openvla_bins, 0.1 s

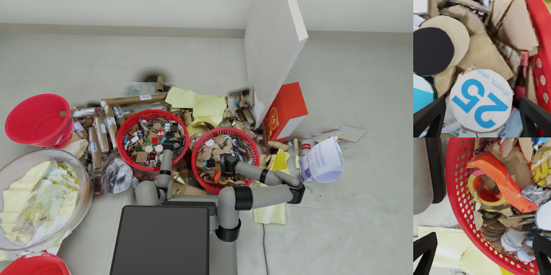R 108 182 1246, -2 47 88, -1 -88 47, 89. L -213 21 1486, 2 -10 99, 100 6 -2, 67. Camera 1504, 2 -48 -88

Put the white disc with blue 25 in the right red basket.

128 128 128 128 128 128 253 128 128 128 128 128 129 192
